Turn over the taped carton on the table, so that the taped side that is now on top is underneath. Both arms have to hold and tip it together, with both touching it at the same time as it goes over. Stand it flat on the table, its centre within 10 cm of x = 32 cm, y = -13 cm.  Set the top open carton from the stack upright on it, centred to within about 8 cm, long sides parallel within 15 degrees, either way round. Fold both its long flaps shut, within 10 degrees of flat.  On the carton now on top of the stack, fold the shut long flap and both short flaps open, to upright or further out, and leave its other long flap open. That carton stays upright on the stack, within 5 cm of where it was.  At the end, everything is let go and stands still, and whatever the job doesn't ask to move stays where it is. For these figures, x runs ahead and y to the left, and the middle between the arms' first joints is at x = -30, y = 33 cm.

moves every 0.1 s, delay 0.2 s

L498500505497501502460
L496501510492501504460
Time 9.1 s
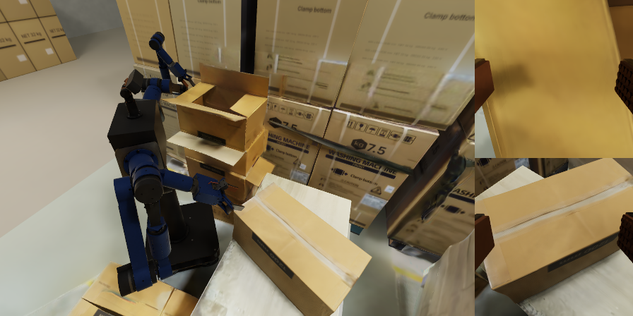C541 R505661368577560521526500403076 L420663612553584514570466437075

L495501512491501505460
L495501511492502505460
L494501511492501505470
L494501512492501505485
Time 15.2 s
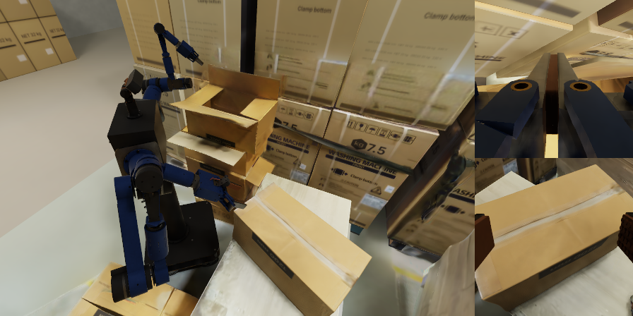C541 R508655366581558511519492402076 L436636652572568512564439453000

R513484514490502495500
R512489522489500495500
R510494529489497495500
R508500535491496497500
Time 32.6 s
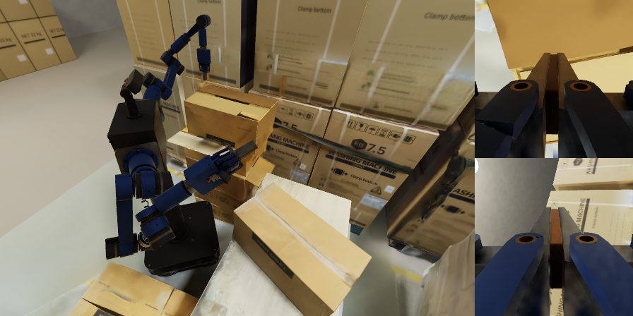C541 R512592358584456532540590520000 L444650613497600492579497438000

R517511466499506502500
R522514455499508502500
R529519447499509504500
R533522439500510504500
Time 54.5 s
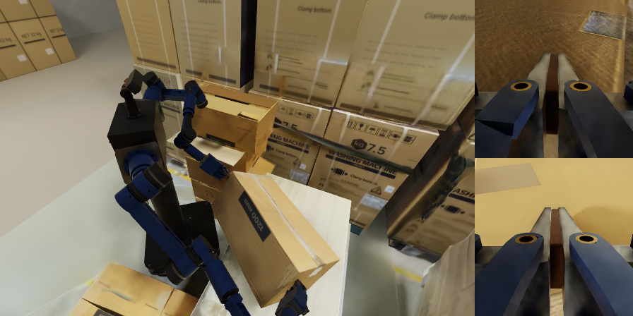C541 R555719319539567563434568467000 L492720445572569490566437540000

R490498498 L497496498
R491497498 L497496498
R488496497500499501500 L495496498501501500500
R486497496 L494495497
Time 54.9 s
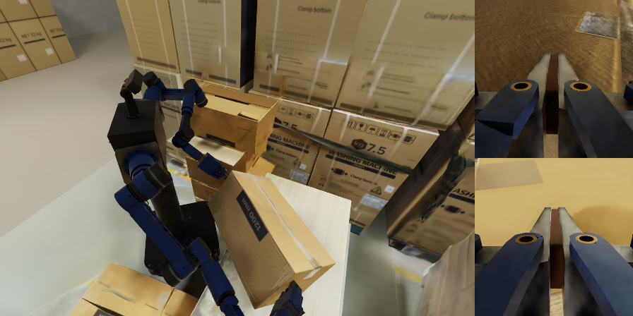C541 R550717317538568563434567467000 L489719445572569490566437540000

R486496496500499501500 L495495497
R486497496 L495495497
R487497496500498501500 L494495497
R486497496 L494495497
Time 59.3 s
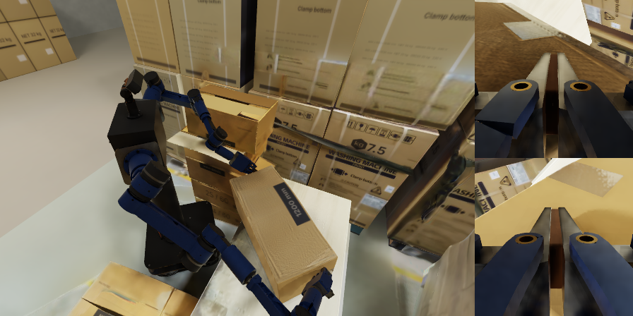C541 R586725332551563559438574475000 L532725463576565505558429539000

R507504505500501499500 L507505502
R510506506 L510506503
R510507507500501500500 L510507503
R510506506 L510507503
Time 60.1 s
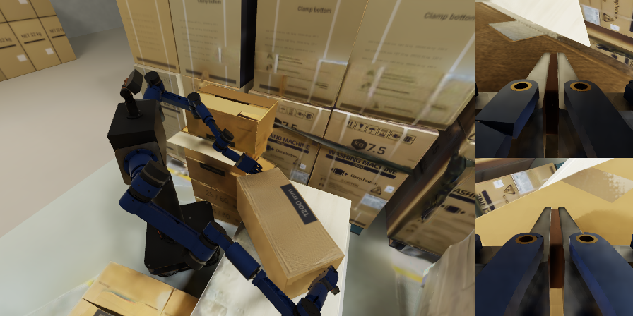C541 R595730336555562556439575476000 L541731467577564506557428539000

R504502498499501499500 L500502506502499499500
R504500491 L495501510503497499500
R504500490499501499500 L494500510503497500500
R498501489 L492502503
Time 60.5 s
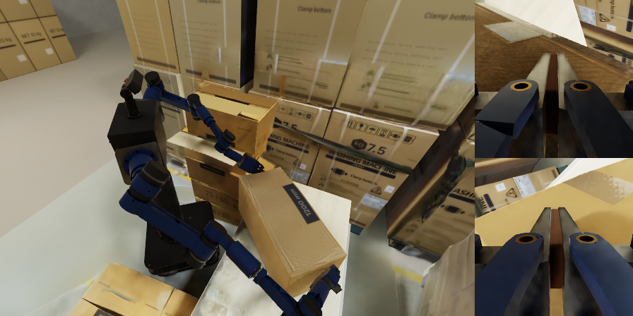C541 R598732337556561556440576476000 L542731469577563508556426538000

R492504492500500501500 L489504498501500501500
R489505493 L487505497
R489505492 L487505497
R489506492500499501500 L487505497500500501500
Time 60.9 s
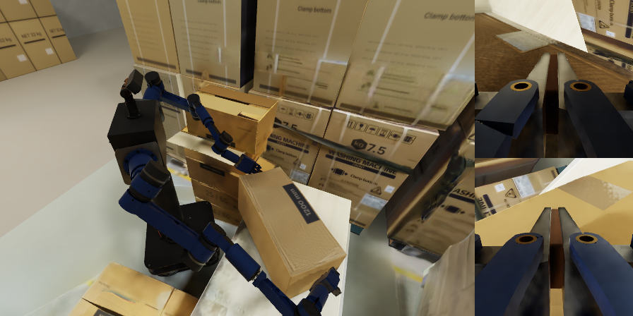C541 R595733334556562556439576476000 L537733469577563510556426537000

R490505492 L488505497
R492503493 L490504497
R492504494499500501500 L490504497500500501500
R489505494 L488504497
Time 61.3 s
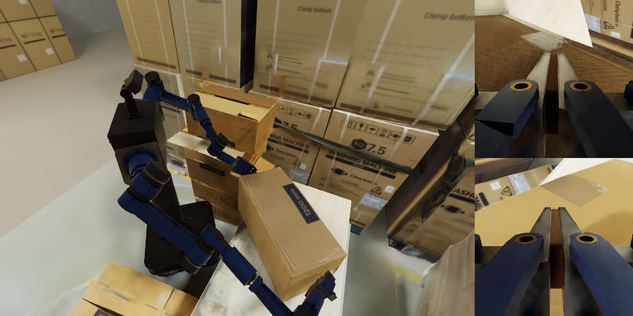C541 R591735331555562556439575476000 L532735467576564510557427537000

R488505493500499501500 L487505497501500501500
R489506494 L487505497
R490504493500499501500 L487505496
R489505493 L487505496500500501500
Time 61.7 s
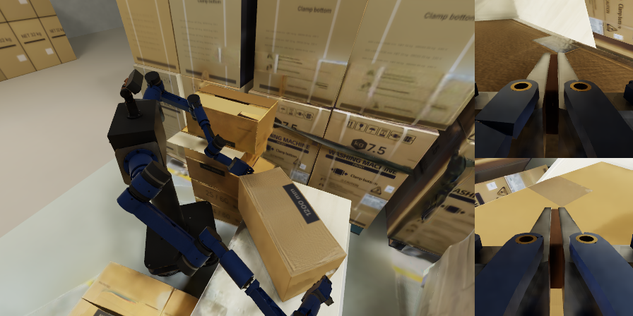C541 R587737329553563557438574475000 L527737467575565511558427537000

R491504494 L490504497
R490505496500499501500 L491504497
R489505495 L489505496
R489504493499500501500 L487505495500501501500
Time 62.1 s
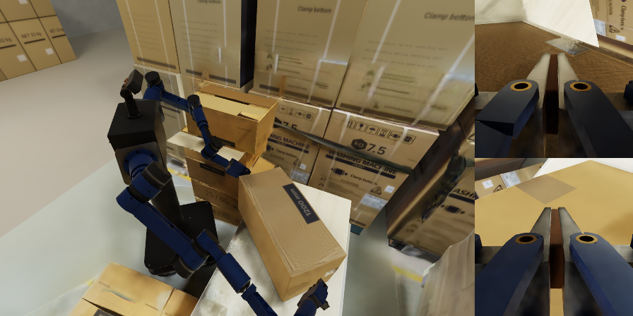C541 R582739326552564557438574474000 L523738466575566511558428537000

R488505493499499502500 L487505495
R488505495 L488505496
R489504495 L489505496500500501500
R490504495 L490504496
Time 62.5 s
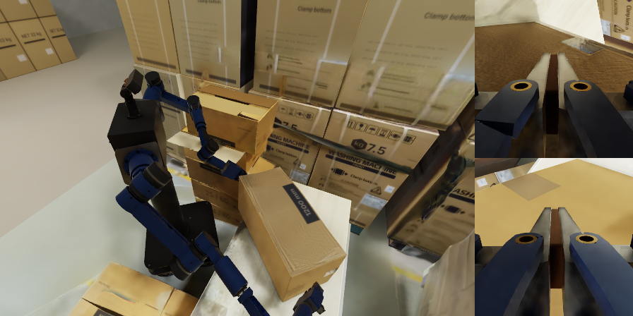C541 R577740324550565557436572473000 L517741464574566511559428536000

R495503497 L495502498
R495503498500499501500 L495502498
R493502497 L494503497
R493502497 L493503496500501501500
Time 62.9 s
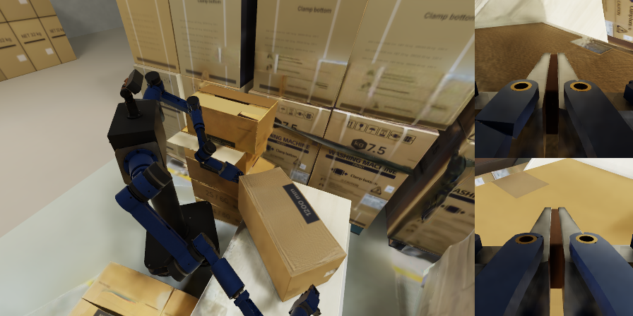C541 R574742322549565558436572473000 L514742463574567511560429536000

R494503497 L493503497
R494503497500500501500 L495502498
R495502498 L495502497
R496501498 L495502497
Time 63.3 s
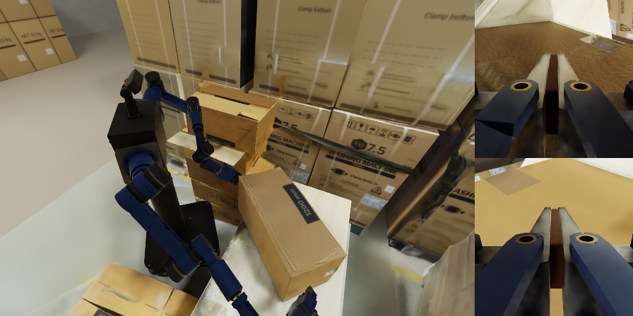C541 R572743321549566558436572473000 L512743462573568510561429536000

R496502498 L496502498
R496502499500499501500 L497502498
R496501499 L497501498
R497500498 L497501499
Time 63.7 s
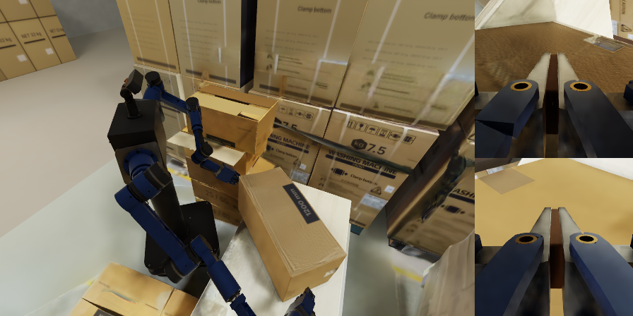C541 R570744321548566558435571473000 L510744460573568510561429536000

R497501499 L497501499499500501500
R497501499 L497501498
R498501498 L498501499
R498501499 L498501499
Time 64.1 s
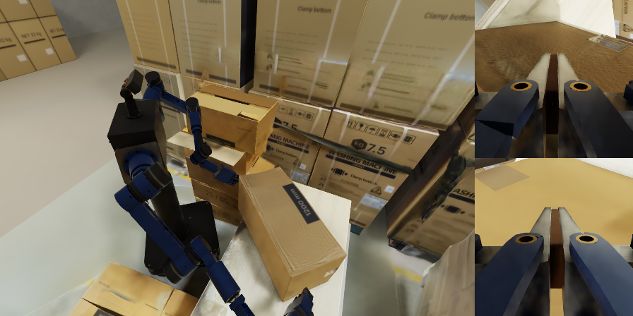C541 R569744320547566558435571472000 L508744460572568509562430536000

R498500499 L498501499
R498501499 L498501499
R498501499 L498501499
R497501499 L498501499
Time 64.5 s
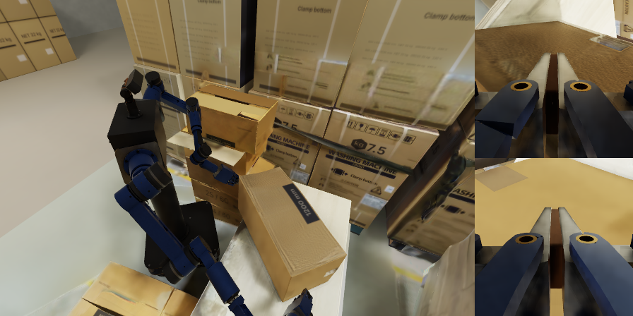C541 R568744319547566558435571472000 L508745460572568509561430536000

R498500499 L498501499
R498501499 L498501499
R498501499 L498501499
R497501499500499501500 L498500499
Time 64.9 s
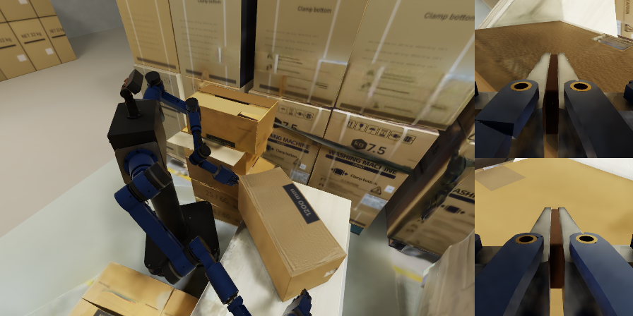C541 R567745319547566558435571472000 L507745459572568509561430536000

hold
hold
hold
hold
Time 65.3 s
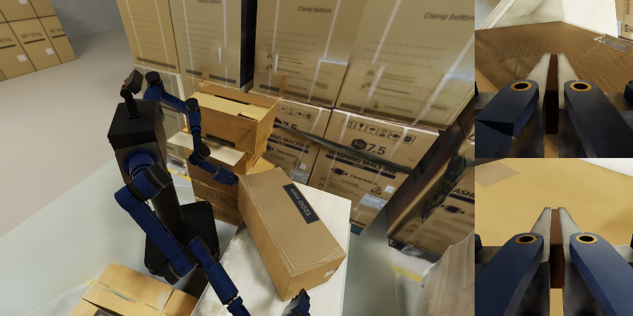C541 R566746320546566559434570472000 L506745459572568510561430536000

R496499505501499500500 L503500498499502500500
R492500509502498501500 L507500495498503500500
R491501510503497501500 L508500496498502499500
R490501510503497501500 L508500496498502499500
R492500507 L506500496
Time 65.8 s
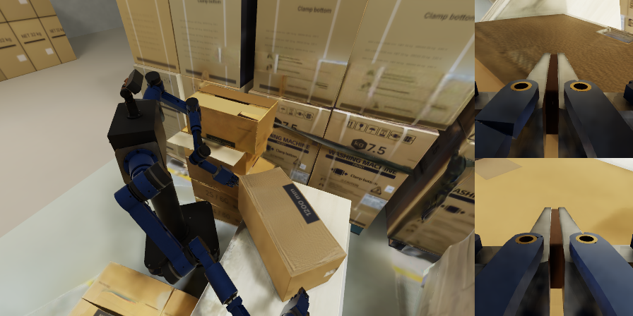C541 R564745322544565562435571472000 L508745457573568506562430536000

R495500507 L504500495
R496501509 L503500492
R495488505501499501500 L498488493499501500500
R494475500 L493475494498503500500
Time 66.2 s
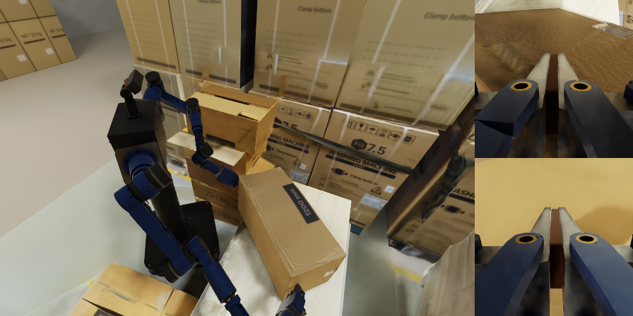C541 R561744324544565562435570472000 L511745456573568506562431537000

R492471497 L491470493499503500500
R489473496501499500500 L489471493
R487475494 L485472491499502499500
R485476493500498500500 L483473490
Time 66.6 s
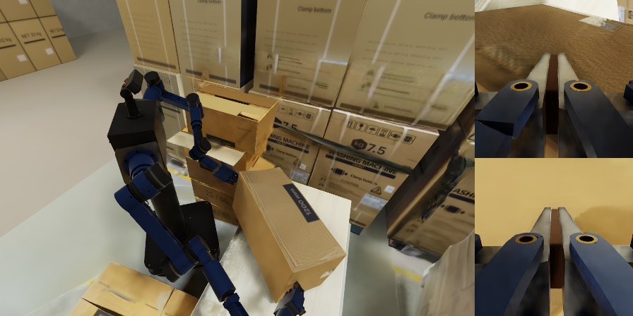C541 R558733323542565563434570472000 L506735454572569503564432536000

R491487497 L491484494
R498497499 L499495496
L500499498
L500499499
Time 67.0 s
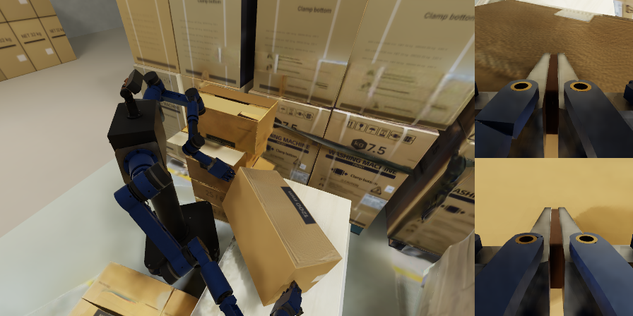C541 R554728321541565563435570471000 L502728452573569501564432535000

hold
R499500502
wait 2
R490492496 L489492494
R481484492500499501500 L477484489500502499500
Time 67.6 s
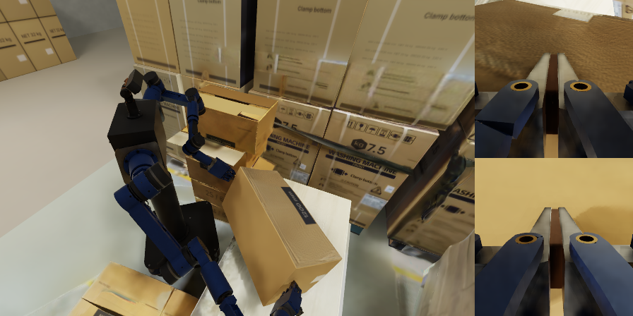C541 R554728321541565563435570471000 L502728452573569501564432535000

R484488492 L480485488
R489492494 L488490492
R490494496 L490492494
R490494496499499501500 L489492493499501500500
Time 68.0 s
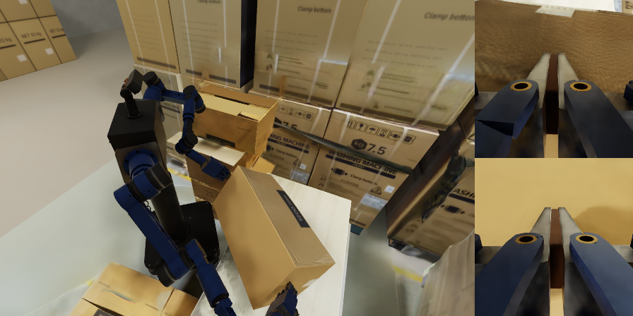C541 R548722318540566564434569470000 L494723448573568500564431534000

R491494496 L490493493
R501494501 L500494498
R509496505500501499500 L509494502500500500500
R511495505 L509496502
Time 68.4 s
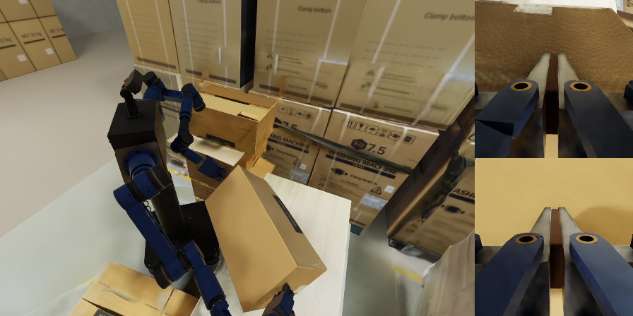C541 R546720316539567563434568469000 L490721446573568499565432534000

R511498506501500499500 L512498504500499500500
R512500507 L513500504
R513501507501500499500 L513500504
R513500507 L513501505
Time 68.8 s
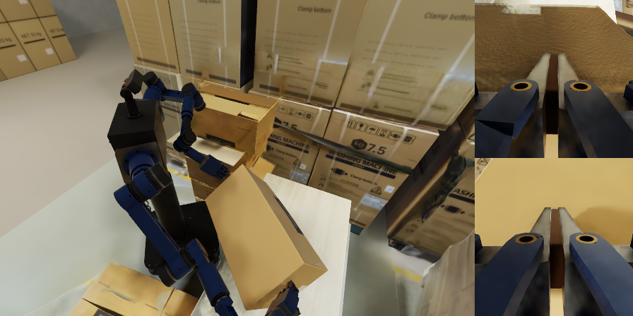C541 R551719318541566563434569470000 L495721448572569500565432534000

R512501507500501499500 L514501505501499500500
R512500506 L513500505
R512501507501500499500 L513500505
R513501507 L513501504
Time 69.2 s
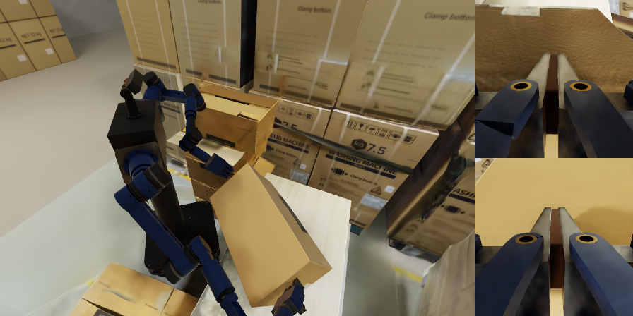C541 R556720321543565562435570471000 L501720451573569502564431534000

R507500505 L508501502
R507500505500500499500 L508501503
R510503506 L512502504500499499500
R512503507501501499500 L513503504
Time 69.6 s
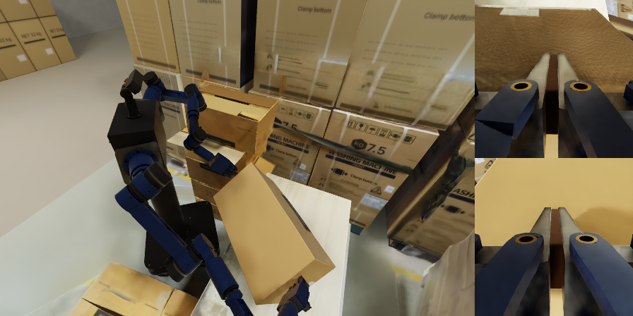C541 R561720322544565562436571472000 L505721452572569502564432535000

R512502507 L512503504
R511503507 L512503505501500500500
R512503507500500499500 L513503505
R512503507 L513503504
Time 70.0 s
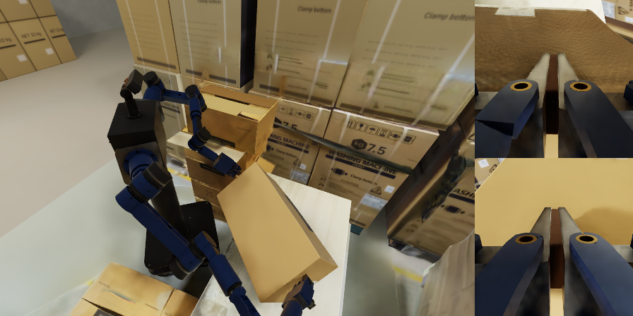C541 R566722325546564562436572473000 L511722455573568503563431535000

R512503507501501499500 L512503504500499500500
R507501505 L507502502
R507502505 L507503502
R510504506500500500500 L511504504
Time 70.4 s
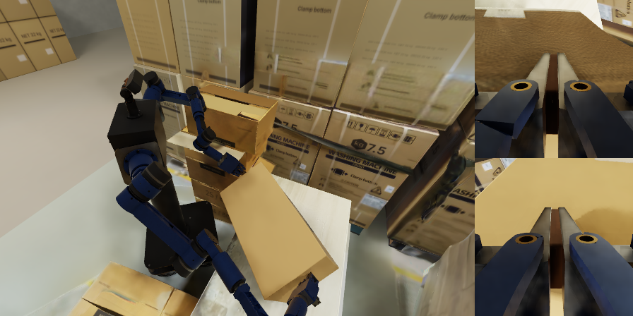C541 R571723326548563561437573474000 L516723457573568505562431536000

R511504507500501499500 L512504504
R511504507 L512504504501500499500
R511504508500501500500 L512505504
R512504507 L511505504
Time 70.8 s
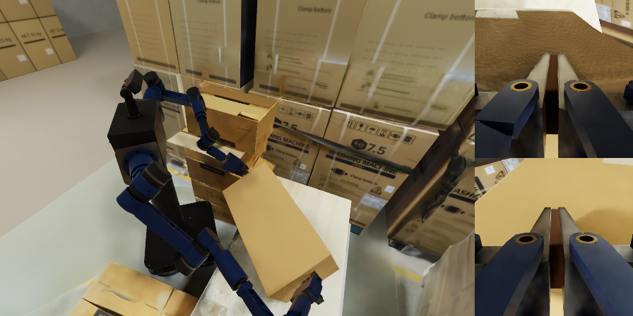C541 R575724328549563560437574475000 L521725459574567505562430536000

R512504507500500499500 L512505504500499500500
R511503507 L512505504
R506503505 L506503502
R506503505500501500500 L506503502
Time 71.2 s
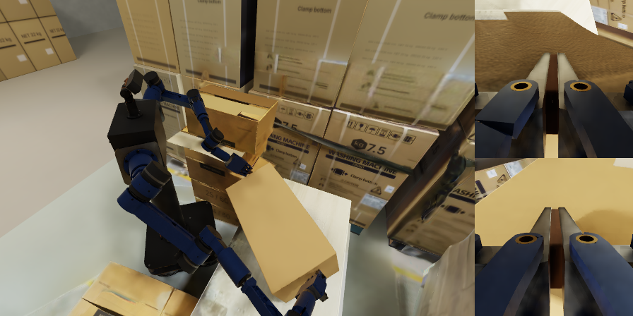C541 R581726330551563559438574475000 L526727461574567506561429536000

R510505506 L510505503
R511506507500501499500 L511506504
R510505507 L511506504
R511506508500501499500 L512506504499500499500
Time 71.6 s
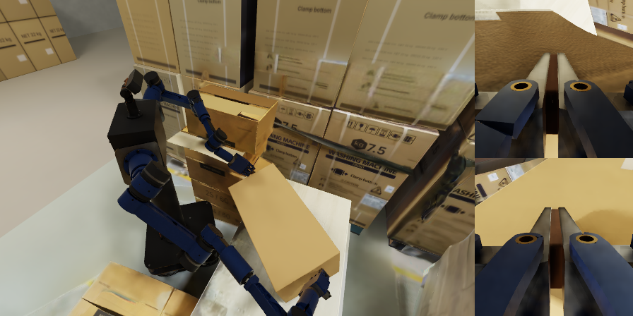C541 R585728332552563558438574475000 L530728463574567506561429536000

R511506507 L512506504
R511506507499501500500 L511507504
R511505507 L511506504
R506503506 L506503502
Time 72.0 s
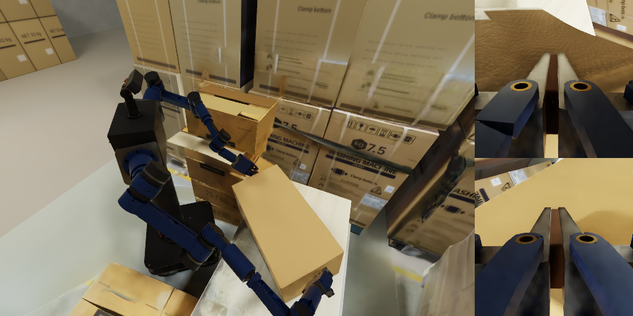C541 R589731334554563556438575475000 L535731465574567506560429537000

R506504505500501499500 L506504501
R509507505 L510506502499501499500
R510508507500501499500 L511508504
R510507507 L511508504
